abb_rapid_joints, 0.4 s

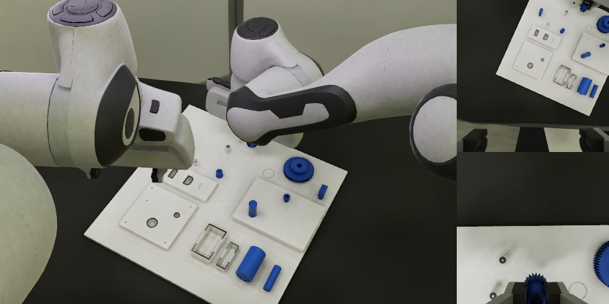R joints 1 53 33 -90 -36 131 118, 607 79 61, 0 -1 -100, -42 -91 1, 15. L joints 1 -37 0 -159 -1 121 46, 329 251 302, -1 -1 -100, 1 -100 1, 78. Camera -125 64 955, 61 5 -79, 9 -100 0
T_ROB_R: MoveAbsJ [0.9,53.0,33.0,-89.8,-35.8,131.4,117.8], vmax, fine, tool0;
T_ROB_R: g_MoveTo 14.6;
T_ROB_L: MoveAbsJ [0.8,-37.4,-0.1,-159.0,-1.0,120.9,45.8], vmax, fine, tool0;
T_ROB_L: g_MoveTo 77.9;

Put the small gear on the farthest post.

T_ROB_R: MoveAbsJ [4.0,57.4,32.7,-80.6,-34.9,127.3,115.6], vmax, fine, tool0;
T_ROB_R: g_MoveTo 0.0;
T_ROB_L: g_MoveTo 78.0;
